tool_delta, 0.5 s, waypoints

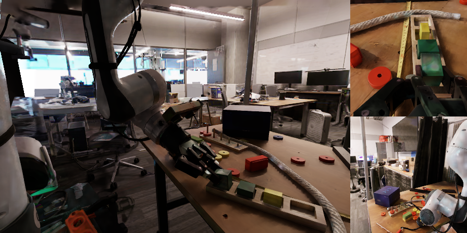R 97 222 376, 73 48 -49, -57 1 -82, 27. Camera 255, -1 20 98, 100 3 0

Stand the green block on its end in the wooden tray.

R498498500500500500516
